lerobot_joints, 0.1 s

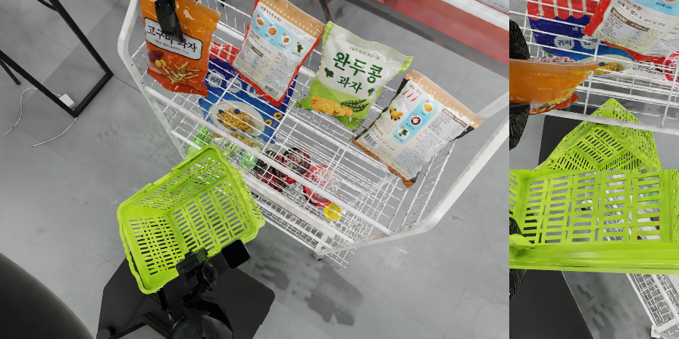R joints 16 -26 51 -105 -81 3 -58, 143 -48 -133, 21 11 -97, -43 -88 -20, 7. L joints -80 38 -79 -84 0 57 -91, 504 191 191, -15 -18 -97, -97 -14 18, 40. Camera 191 -163 749, 24 15 -96, 52 -85 0
{"right_j1.pos": 15.7, "right_j2.pos": -26.4, "right_j3.pos": 51.0, "right_j4.pos": -104.9, "right_j5.pos": -80.8, "right_j6.pos": 2.9, "right_j7.pos": -58.1, "right_grip.pos": 7, "left_j1.pos": -80.2, "left_j2.pos": 37.9, "left_j3.pos": -79.0, "left_j4.pos": -84.1, "left_j5.pos": 0.3, "left_j6.pos": 57.5, "left_j7.pos": -90.7, "left_grip.pos": 42}

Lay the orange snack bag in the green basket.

{"right_j1.pos": 15.7, "right_j2.pos": -26.4, "right_j3.pos": 51.0, "right_j4.pos": -104.9, "right_j5.pos": -80.8, "right_j6.pos": 2.9, "right_j7.pos": -58.1, "right_grip.pos": 0, "left_j1.pos": -80.5, "left_j2.pos": 39.3, "left_j3.pos": -78.6, "left_j4.pos": -87.5, "left_j5.pos": 0.2, "left_j6.pos": 59.7, "left_j7.pos": -90.1, "left_grip.pos": 34}
